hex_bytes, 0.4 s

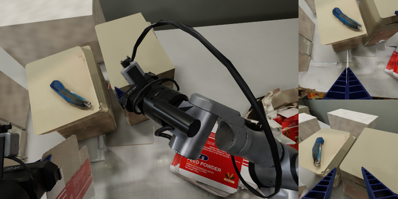R -105 516 295, -66 40 64, 70 0 72, 59. L -271 481 70, -8 78 62, 99 0 13, 3. Camera 913, -5 91 41, 100 6 0

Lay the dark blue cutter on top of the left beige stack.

66AC184966027D28E96D78F2D4B79053B9C2B50FFF
